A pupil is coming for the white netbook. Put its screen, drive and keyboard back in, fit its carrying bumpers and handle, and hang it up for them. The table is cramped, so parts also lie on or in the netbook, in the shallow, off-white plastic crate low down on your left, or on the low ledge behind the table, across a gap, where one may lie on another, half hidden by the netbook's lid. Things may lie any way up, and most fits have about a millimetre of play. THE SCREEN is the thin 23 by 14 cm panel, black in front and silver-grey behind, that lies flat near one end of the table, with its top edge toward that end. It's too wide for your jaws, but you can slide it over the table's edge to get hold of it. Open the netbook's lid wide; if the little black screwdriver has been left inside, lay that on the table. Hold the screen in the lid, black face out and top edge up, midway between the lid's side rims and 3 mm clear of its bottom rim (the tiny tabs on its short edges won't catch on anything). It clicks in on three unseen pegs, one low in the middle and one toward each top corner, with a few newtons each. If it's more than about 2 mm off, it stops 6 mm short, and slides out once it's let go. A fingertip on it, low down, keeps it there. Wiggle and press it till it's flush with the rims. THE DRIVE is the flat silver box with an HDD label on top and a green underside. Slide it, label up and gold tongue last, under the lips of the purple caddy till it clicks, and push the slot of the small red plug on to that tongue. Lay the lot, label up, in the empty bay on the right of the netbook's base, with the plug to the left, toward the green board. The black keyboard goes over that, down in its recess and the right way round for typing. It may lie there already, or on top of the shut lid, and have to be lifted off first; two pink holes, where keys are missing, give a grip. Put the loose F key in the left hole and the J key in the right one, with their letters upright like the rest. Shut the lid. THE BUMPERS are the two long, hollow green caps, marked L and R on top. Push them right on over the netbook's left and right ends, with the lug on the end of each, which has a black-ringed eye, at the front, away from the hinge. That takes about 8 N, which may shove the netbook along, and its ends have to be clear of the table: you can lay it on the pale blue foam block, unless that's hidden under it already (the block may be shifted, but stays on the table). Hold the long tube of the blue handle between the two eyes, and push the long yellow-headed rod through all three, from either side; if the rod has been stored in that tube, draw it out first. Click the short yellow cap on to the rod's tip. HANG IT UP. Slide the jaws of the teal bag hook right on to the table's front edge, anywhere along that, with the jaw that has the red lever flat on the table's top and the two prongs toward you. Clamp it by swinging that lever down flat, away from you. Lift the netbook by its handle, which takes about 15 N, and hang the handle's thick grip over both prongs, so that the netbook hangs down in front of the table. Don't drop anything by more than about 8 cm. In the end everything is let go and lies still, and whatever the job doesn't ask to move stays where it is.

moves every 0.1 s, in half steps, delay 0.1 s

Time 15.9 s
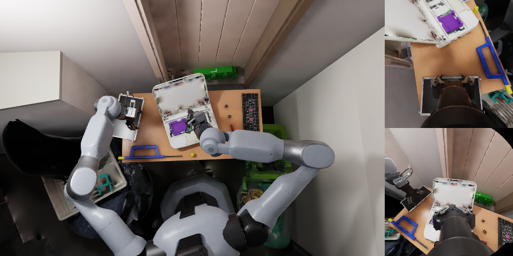C583 R493794309469576557588500547000e606720255 L430841303527596495480501402081e400730224

L490502496
L494502499
hold
hold
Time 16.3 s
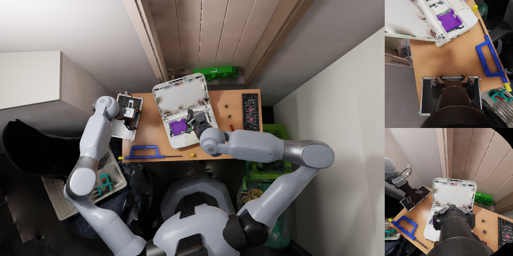C583 R493794309469576557588500547000e606720255 L428841303527596495480501402081e399730224

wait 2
L500478498502502500500
L500456500506500501500
L487424496522496500500
L478408486538492501500
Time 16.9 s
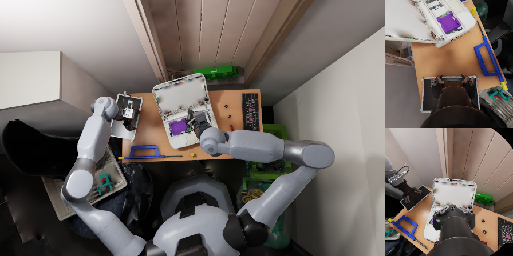C583 R493794309469576557588500547000e606720255 L427834303526597502481508402081e393726216

L464440463551490501492
L466482450557492500492
L463508435553492497477
L468504440553492497480
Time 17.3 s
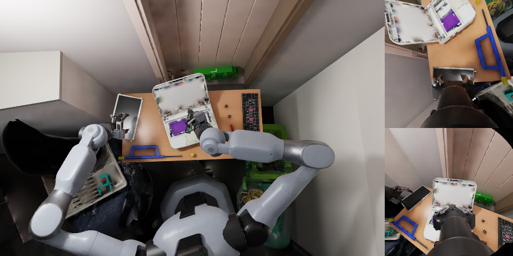C583 R493794309469576557588500547000e606720255 L415827297523588543489546412068e376721187

L467500446555490499469
L467502446555490497479
L463504445555488497480
L455510442555486497490
